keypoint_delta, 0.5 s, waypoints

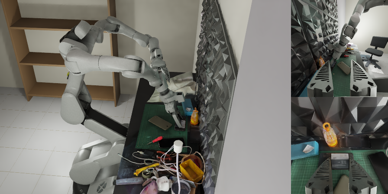R 221 1217 1501, 43 90 -6, -14 0 -99, 71. L 106 1026 1685, 14 35 -93, -99 0 -16, 85. Camera 1244, 0 56 83, 100 0 0

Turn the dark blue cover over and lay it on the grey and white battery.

R500501501500500515498500485 L500500500496500499505500501
